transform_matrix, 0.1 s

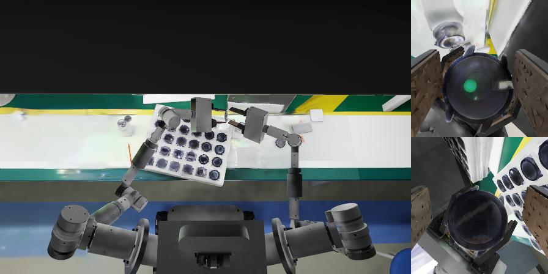R 518 -114 198, 49 82 -30, -53 0 -85, 64. L 517 -68 194, 18 -82 -54, 95 1 31, 47. Camera 13 31 1369, 32 -2 -95, 0 -100 2
right matrix: 0.693 -0.529 0.489 0.518 -0.576 0.002 0.818 -0.114 -0.434 -0.848 -0.304 0.198; gripper: 0.064
left matrix: 0.252 0.951 0.181 0.517 0.570 0.006 -0.822 -0.068 -0.782 0.311 -0.540 0.194; gripper: 0.047

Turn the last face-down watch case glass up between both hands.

right matrix: 0.694 -0.528 0.490 0.517 -0.575 0.002 0.818 -0.103 -0.433 -0.849 -0.302 0.198
left matrix: 0.255 0.949 0.187 0.519 0.570 0.009 -0.822 -0.067 -0.781 0.316 -0.539 0.196; gripper: 0.036
